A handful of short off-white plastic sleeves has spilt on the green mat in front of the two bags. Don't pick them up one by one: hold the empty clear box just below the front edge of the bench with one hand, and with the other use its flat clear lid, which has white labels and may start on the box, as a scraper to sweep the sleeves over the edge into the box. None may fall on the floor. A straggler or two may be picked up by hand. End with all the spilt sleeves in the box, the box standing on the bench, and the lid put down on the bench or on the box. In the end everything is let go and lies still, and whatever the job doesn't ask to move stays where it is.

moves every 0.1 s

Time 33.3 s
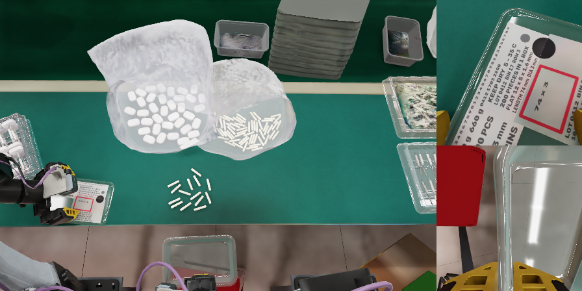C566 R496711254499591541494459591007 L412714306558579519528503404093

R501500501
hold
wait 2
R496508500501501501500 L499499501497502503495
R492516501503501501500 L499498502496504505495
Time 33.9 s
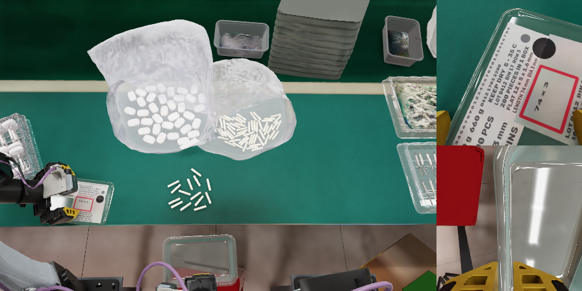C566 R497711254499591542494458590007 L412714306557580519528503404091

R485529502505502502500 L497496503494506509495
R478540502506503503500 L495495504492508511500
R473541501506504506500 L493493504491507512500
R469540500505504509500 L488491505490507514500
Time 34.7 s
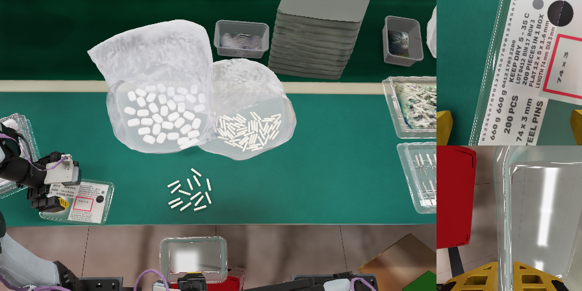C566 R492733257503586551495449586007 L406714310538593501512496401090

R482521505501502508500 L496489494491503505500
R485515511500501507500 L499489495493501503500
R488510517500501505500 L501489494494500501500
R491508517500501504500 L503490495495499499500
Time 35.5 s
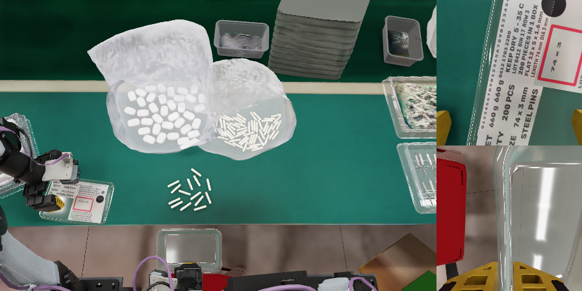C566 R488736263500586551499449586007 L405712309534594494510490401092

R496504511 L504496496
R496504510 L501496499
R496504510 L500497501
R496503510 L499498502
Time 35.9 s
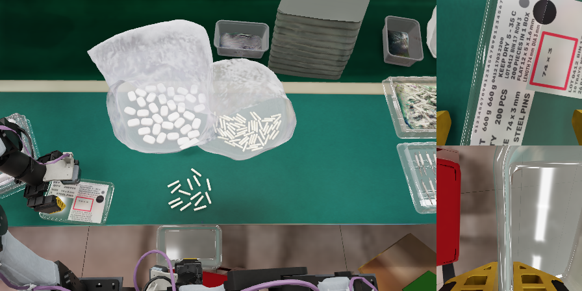C566 R488736266500586551498449586007 L406712308535593492510488401092

R496503507500500503500 L499499502
R496502505500500503500 L499499501
R495502502500500503500 L499499501
R495502502500500504500 L499499501
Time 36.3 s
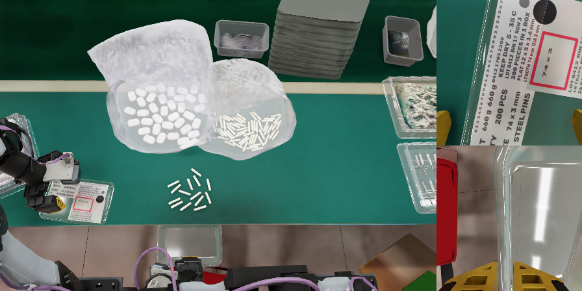C566 R488736267500586551498449586007 L406712308535593492510488401092

R495502502500500504500 L499499501
R495502502500500504500 L499499501
R495501502500500503500 L499499501
R495500502 L499499501
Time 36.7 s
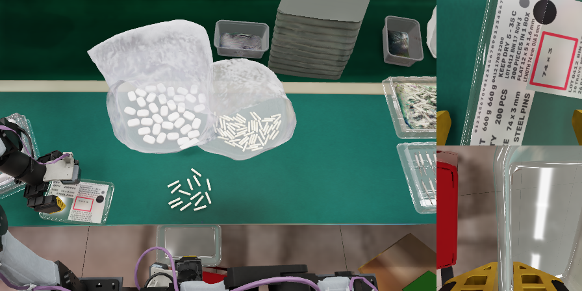C566 R488737267498586551499449586007 L406712308535593492510488401092

R497500501
hold
hold
hold
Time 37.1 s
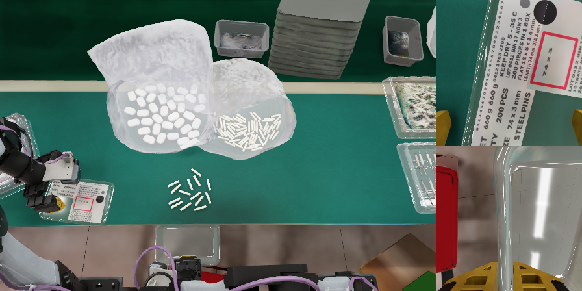C566 R487737268497586551500449586007 L406711309535594493510489401092

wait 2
L500504501501500499500
L500506500
L500510500502500499500
L501514499
L500513496
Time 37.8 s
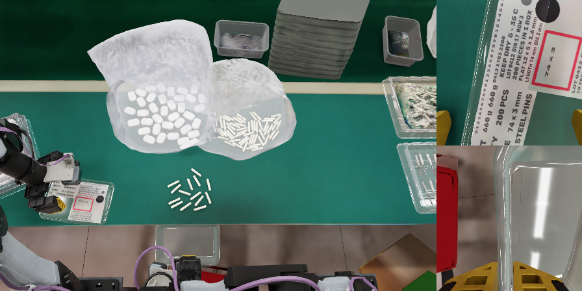C566 R487737268497586551500449586007 L406713308534594494511490401092

L499510496
L497508493
L496507490501499498500
L497506486501498498500
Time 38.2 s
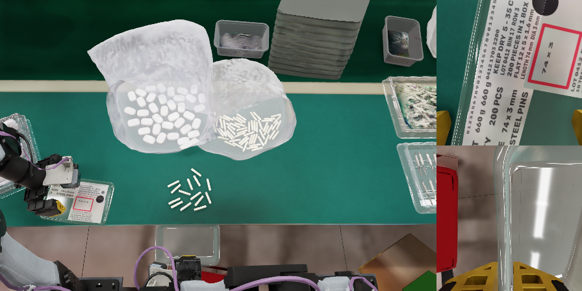C566 R487737268497586551500449586007 L405714307535594495512490401092

L497505484501496499500
L498505482500495499500
L498505482500495499500
L499504483500495499500
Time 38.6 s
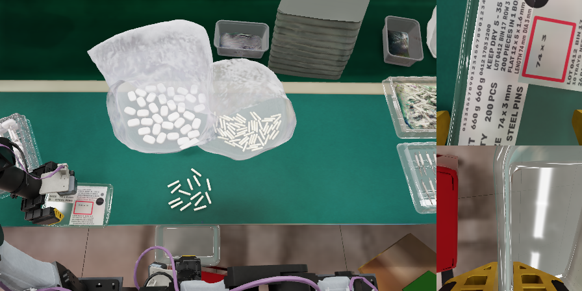C566 R487737268497586551500449586007 L404714302535594498517491402092

L499504483500494499500
L500505483499494499500
L500505483499494499500
L501505483499494499500
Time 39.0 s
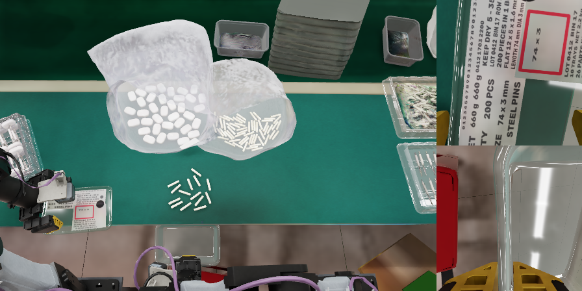C566 R487737268497586551500449586007 L404714297535594500522492403092

L501504482499494499500
L501504484499494499500
L501503487499495499500
L501501492499496499500
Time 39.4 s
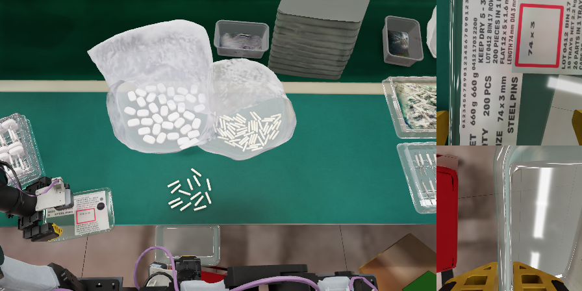C566 R487737268497586551500449586007 L404714293536593502527492404092

L501499495
L502491498
L503484498499498499500
L509483495504499501500
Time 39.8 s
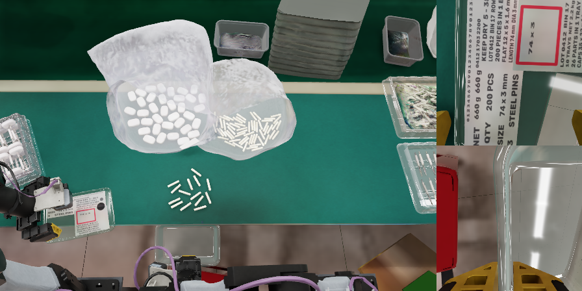C566 R487737268497586551500449586007 L404712293534594505528495404092

L515484492509499503500
L523491487515499505495
L529499484518499506495
L530503490522500506495
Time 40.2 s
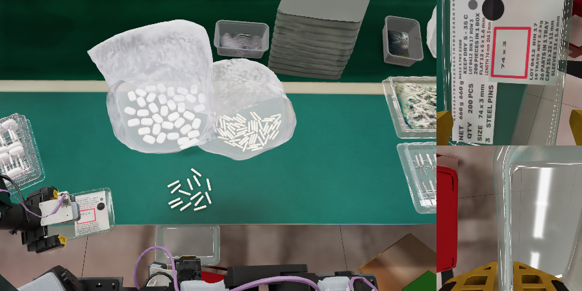C566 R487737268497586551500449586007 L410709286525595518527511404087

L526502497524500506500
L517501503520499504500
L514500505517499503495
L513500505514499502495
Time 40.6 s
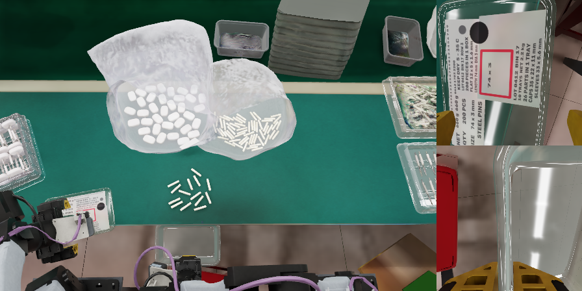C566 R487737268497586551499449586007 L416709284517592535525531408083

L514501504513500501500
L512500503512500501500
L511501503509500500500
L511501502508500499500
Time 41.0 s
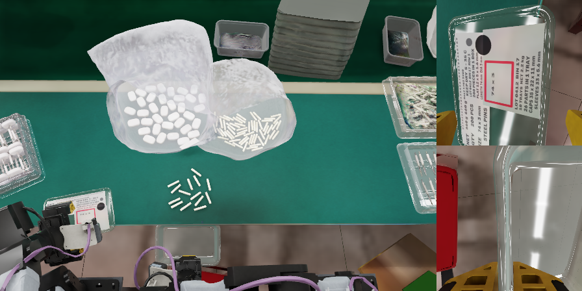C566 R487737268497586551499449586007 L419709284512588547522544413082

L511502500507499499500
L511502499507499499500
L509502498505499499500
L505504498
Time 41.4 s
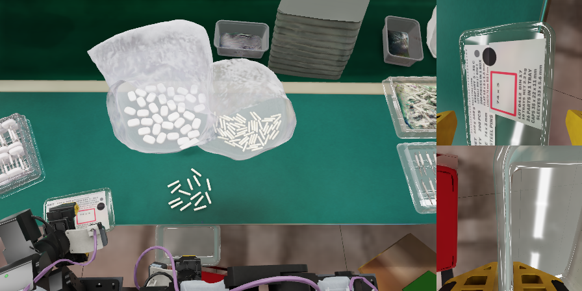C566 R487737268497586551499449586007 L422708284511583555520552417082

L502505498498498498500
L501505499498498498500
L501504500
L501505500
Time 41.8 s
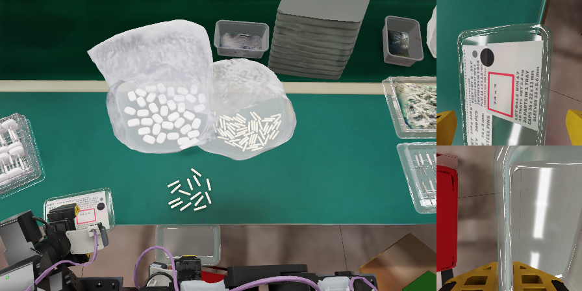C566 R487737268497586551499449586007 L422709283512583554522551417082

L501504500
L500502501
L499500502
L499499502
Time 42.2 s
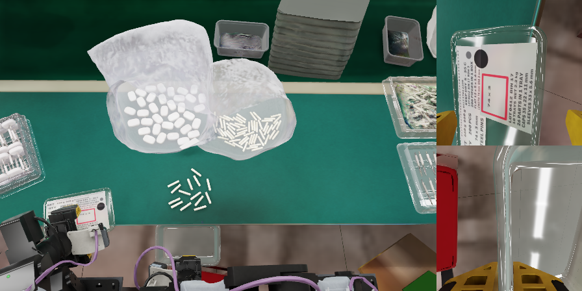C566 R487737268497586551499449586007 L422710283512584552523549416082

L498499503
L498498503
L499498503
L499498502
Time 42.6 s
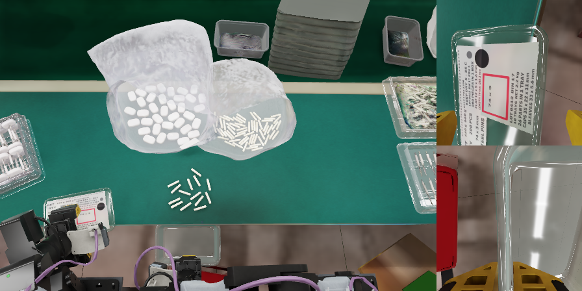C566 R487737268497586551499449586007 L422710283512584553523549416082

L499499502
hold
hold
hold
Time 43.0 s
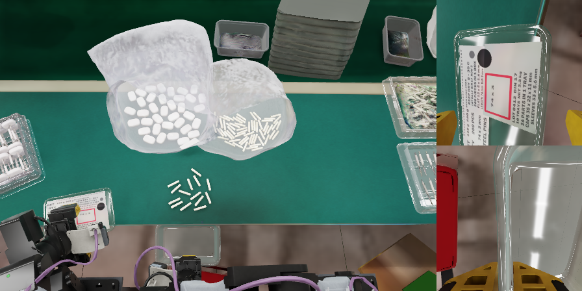C566 R487737268497586551499449586007 L422709283512584554523550417082

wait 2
L500504500500502500500
L499508501
L499517503500504500500
L499521505500506500500
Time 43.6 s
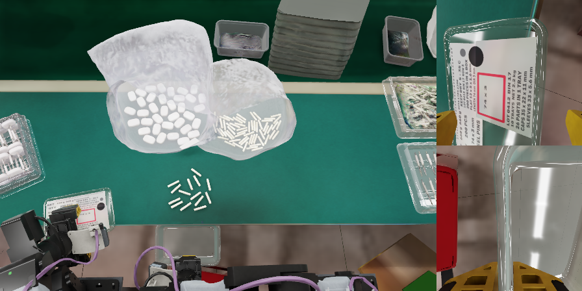C566 R487737268497586551499449586007 L421713283512585551522548415082

L499519512502506500500
L499513519504505500500
L498505523506504500500
L498500524507503500500
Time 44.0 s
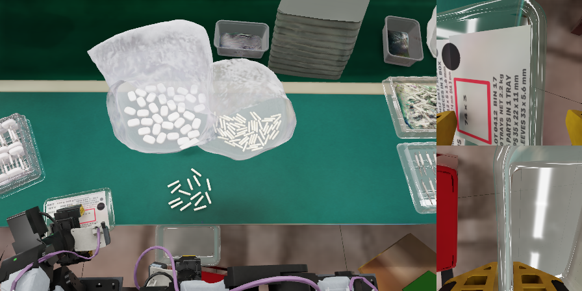C566 R487737268497586551499449586007 L420720285513587548520545413082

L499495521507503500500
L501492518506502500500
L501483515505502499491
L501474513504501499491
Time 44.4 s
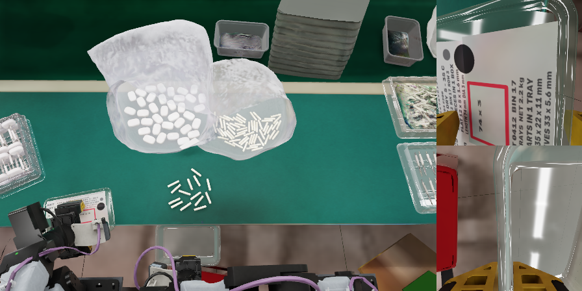C566 R487737268497586551499449586007 L419719289513585551518548414076

L500464514503500499483
L502459511501500498487
L503460508499500497476
L502460510500500497482
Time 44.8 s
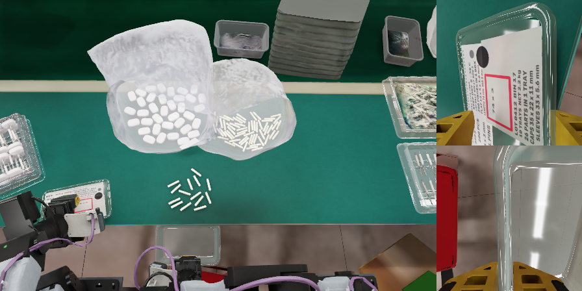C566 R487737268497586551499449586007 L418709293512584553517551416049

L501463513499500497467
L502468513497500497476
L503475512497500497476
L503481509496499497488
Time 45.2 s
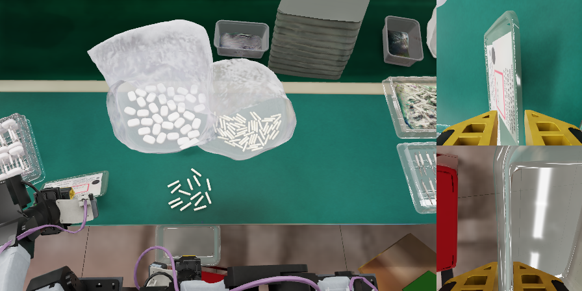C566 R487737268497586551499449586007 L417699299513583554516552416013

L503488503497499497483
L502491500498499498489
L503494498498499498495
L503495498498499498495
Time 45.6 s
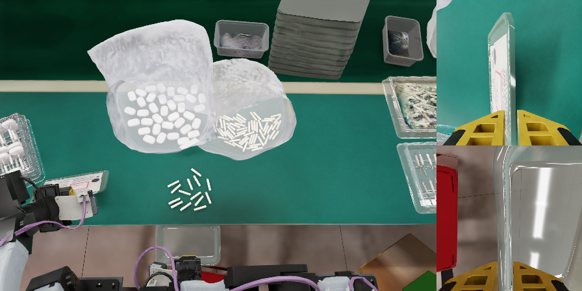C566 R487737268497586551499449586007 L417698300514583554517552416005

L502495499498499498495
L503489498
L503483499
L513478502498501499495
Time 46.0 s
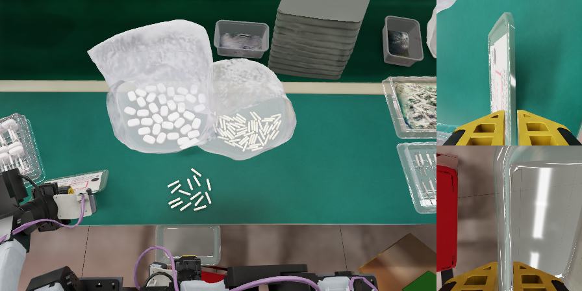C566 R487737268497586551499449586007 L418695300514584553518550415005

L523477503496501499495
L535483505494502498495
L537489506493500498495
L537495506492498499495
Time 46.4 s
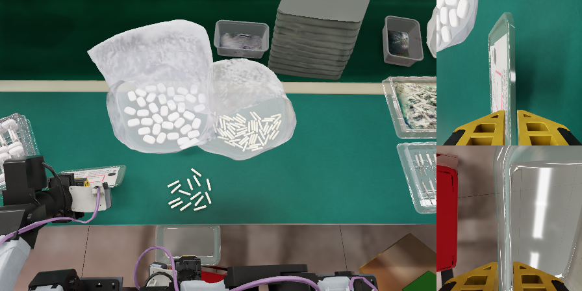C566 R487737268497586551499449586007 L430689303520585549511547413005

L536497508491496499495
L535495511493495500495
L535493513494495500495
L522493511498495500495
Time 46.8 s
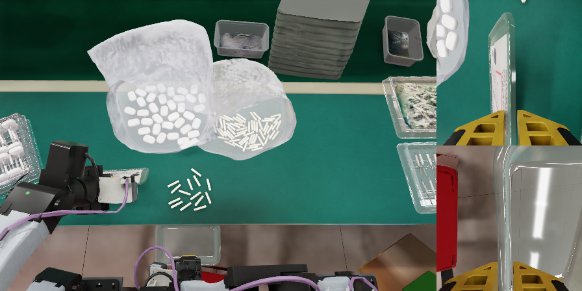C566 R487737268497586551499449586007 L444689305522590539508538408005

L523493512498495499495
L527493512498497499495
L539491515497499499495
L542491516496500499495
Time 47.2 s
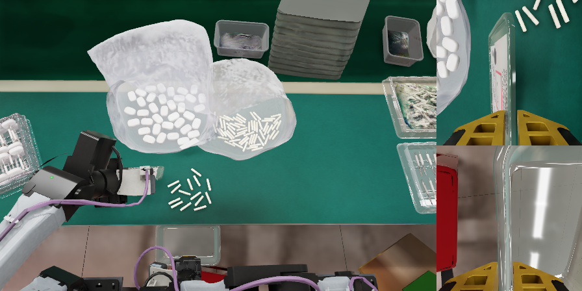C566 R487737268497586551499449586007 L454688308523591534507533406005

L541491516496499499495
L540492514496499499495
L540494512495499500495
L540494511495500500495
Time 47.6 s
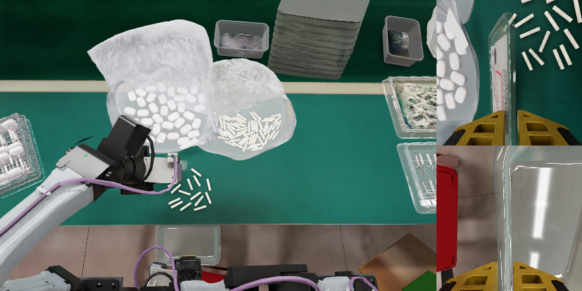C566 R487737268497586551499449586007 L468686313526592529505528404005

L540495511494500500495
L539496510494501500495
L537497509494501500495
L532498506494501500495
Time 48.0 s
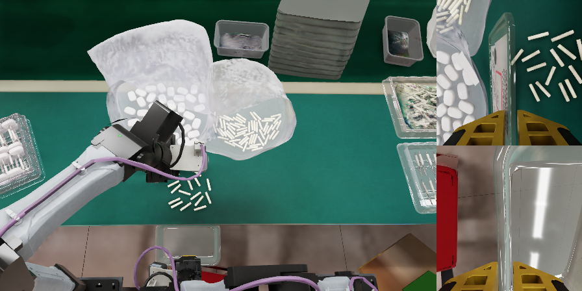C566 R487737268497586551499449586007 L482684318527593524503524403005

L526499503494501500495
L520502503495501500495
L516505503495501500495
L513507503495501500495
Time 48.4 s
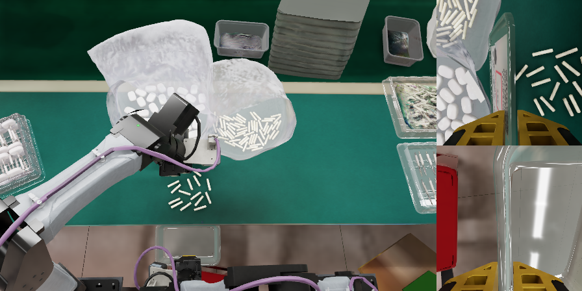C566 R487737268497586551499449586007 L487685321527594522502522402005

L512507502495501499495
L511505501496501499495
L509503500497501499495
L508504501
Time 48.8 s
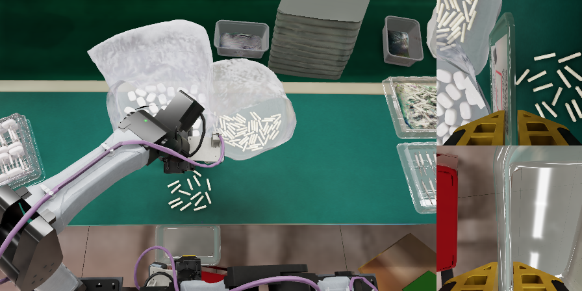C566 R487737268497586551499449586007 L489686322526594520502520402005

L507505502
L506507504
L506507503
L505507503
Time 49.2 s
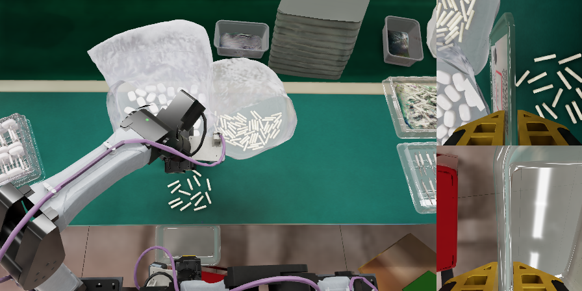C566 R487737268497586551499449586007 L489687322526595519502519402005

L505505503
L505504503
L505504503
L505504503
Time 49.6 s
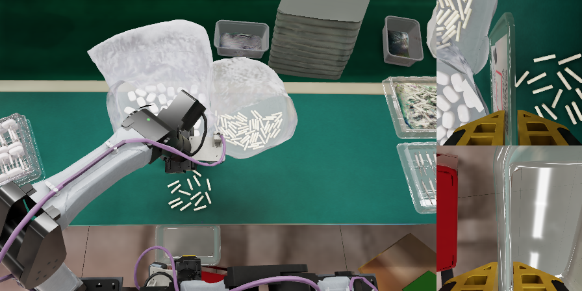C566 R487737268497586551499449586007 L490688322526595518502518402005

L504503503
L504500503
L503497503
L503496503
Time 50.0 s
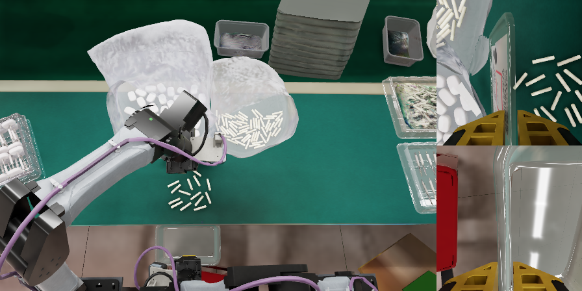C566 R487737268497586551499449586007 L490689322526595517502517401005

L502497503
L502497502
hold
hold
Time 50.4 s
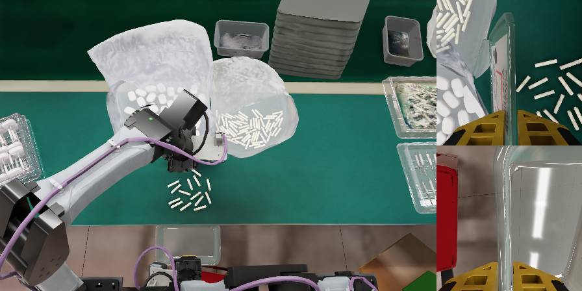C566 R487737268497586551499449586007 L491688323528594518502518402005

hold
hold
R501500500500500500490 L498499499497500501495
R502500500 L498499498493500501495
R504500500 L497499496488500503495
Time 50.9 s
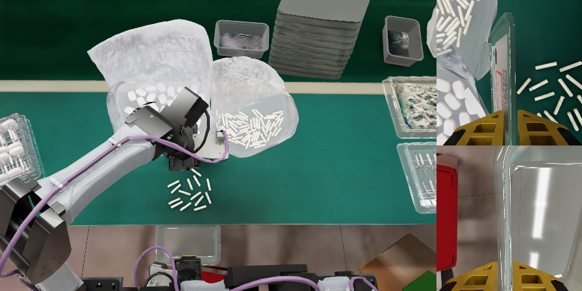C566 R488737268498586551499449586007 L492687324529594516501516401005

R506500500 L493502494484500504495
R504499500 L491508492486500505495
R499497500 L489512489488500505495
R495495500500500503495 L489514487491500505495
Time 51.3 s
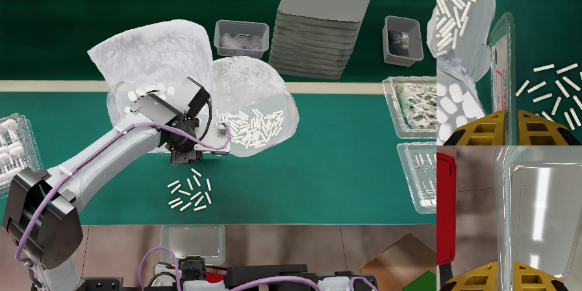C566 R491738268500586552498449586007 L493687325529595509501509400005

R494495500500500504495 L490513489493500504495
R494495499500500504495 L491511490494500503514
R494495500500500504495 L491510491494500503514
R493494500500500504495 L490511491494500504511
